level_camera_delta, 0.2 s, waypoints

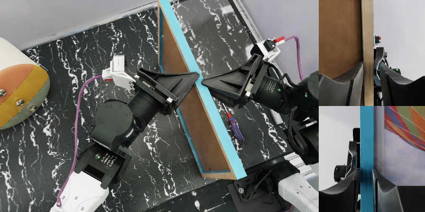R 103 430 182, -88 4 48, 5 100 1, 20. L 59 424 188, 61 1 79, 1 -100 1, 25. Camera 757, 0 96 29, 100 0 0

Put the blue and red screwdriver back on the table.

R500503502499501499480 L497501499500498500518
